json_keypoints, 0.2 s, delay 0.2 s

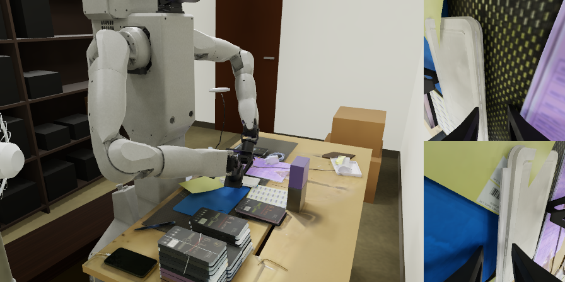R 333 119 24, -18 64 -74, -22 71 67, 27. L 293 240 20, 17 -64 -75, -20 72 -66, 28. Camera 958 -983 679, -53 77 -34, 82 57 0
{"right": {"points": [354.5, 42.0, 113.6, 337.8, 102.3, 8.5, 327.4, 136.0, 40.3]}, "left": {"points": [272.3, 316.8, 110.0, 288.3, 257.3, 4.3, 297.7, 222.8, 35.9]}}

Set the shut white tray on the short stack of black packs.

{"right": {"points": [347.1, 48.1, 112.9, 330.3, 108.4, 7.8, 320.1, 142.5, 39.9]}, "left": {"points": [276.1, 308.1, 116.2, 291.7, 245.7, 12.1, 300.7, 211.4, 45.3]}}
